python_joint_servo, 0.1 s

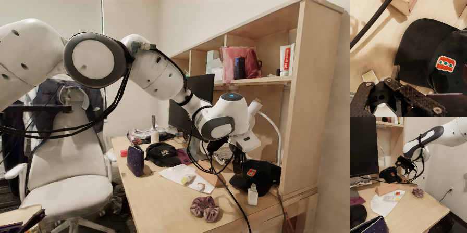R joints -10 51 4 -76 20 152 42, 845 -84 109, 46 14 -88, 78 40 48, 87. Camera 225 -489 418, 55 82 -14, 83 -56 2
arm.servo_j([-0.176, 0.884, 0.071, -1.332, 0.353, 2.658, 0.728])
arm.gripper.move(0.087)

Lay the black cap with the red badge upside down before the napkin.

arm.servo_j([-0.213, 0.944, 0.162, -1.344, 0.447, 2.793, 0.734])
arm.gripper.move(0.088)
